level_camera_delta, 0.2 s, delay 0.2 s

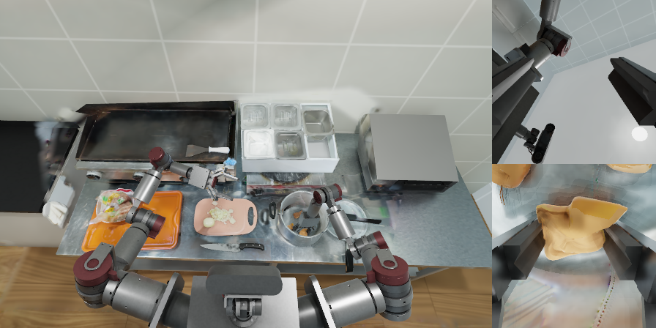R 306 1377 463, -5 99 -14, 99 6 9, 48. L -39 916 486, 87 -18 -45, 29 -54 79, 67. Camera 1399, 1 83 55, 100 -1 0

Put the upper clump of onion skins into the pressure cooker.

R500500500500500500512 L500500500500500500501
